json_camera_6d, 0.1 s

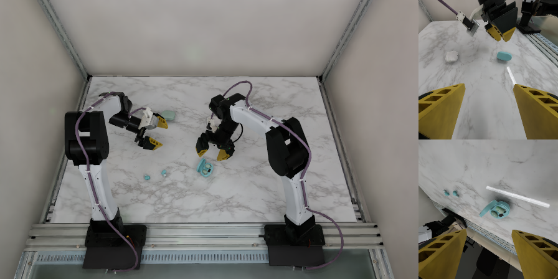R 2 63 970, -43 74 51, 87 20 45, 75. L -175 -14 988, 88 36 31, -17 85 -51, 76. Camera 956, 1 -50 -86
{"right": {"position": [0.002, 0.063, 0.970], "rotation": [-0.229, -0.636, 0.737, 0.871, 0.204, 0.446], "gripper": 0.075}, "left": {"position": [-0.175, -0.014, 0.988], "rotation": [0.446, -0.395, -0.803, -0.166, 0.845, -0.508], "gripper": 0.076}}

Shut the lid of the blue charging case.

{"right": {"position": [0.003, 0.076, 0.977], "rotation": [-0.349, -0.630, 0.694, 0.889, 0.012, 0.458], "gripper": 0.075}, "left": {"position": [-0.190, -0.021, 0.989], "rotation": [0.451, -0.404, -0.796, -0.124, 0.855, -0.504], "gripper": 0.077}}
